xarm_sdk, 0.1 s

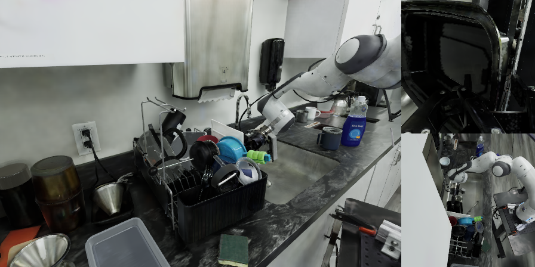R 605 -200 198, 29 88 -36, 3 37 93, 52. Camera 244 552 622, 55 -76 -35, -81 -58 -1
arm.set_servo_cartesian([605.1, -199.6, 197.8, 111.4, 4.5, 163.4])
arm.set_gripper_position(507)

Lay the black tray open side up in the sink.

arm.set_servo_cartesian([601.1, -199.3, 214.0, 103.1, 1.0, 163.0])
arm.set_gripper_position(499)
